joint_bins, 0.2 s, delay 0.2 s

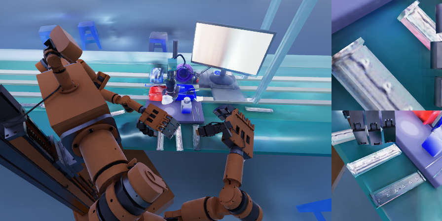R joints 117 -73 -56 -111 71 81 -1, 408 -306 264, -46 54 -70, -78 12 61, 114, tips -129 -32 146, -226 -161 109, -204 -194 106, -176 -220 93. L joints -111 -73 -25 97 -104 -9 -77, 336 -42 -2, 23 20 -95, 89 -44 13, 59, tips -133 58 130, -152 123 127, -128 151 128, -103 176 116. Camera 9 -557 845, 40 56 -72, 82 -58 0

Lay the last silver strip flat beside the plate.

128 128 128 128 128 128 128 255 128 128 128 128 128 128 128 128 128 128 128 128 117 148 120 147 114 99 128 135 128 128 128 128 128 128 128 128 128 128 128 128
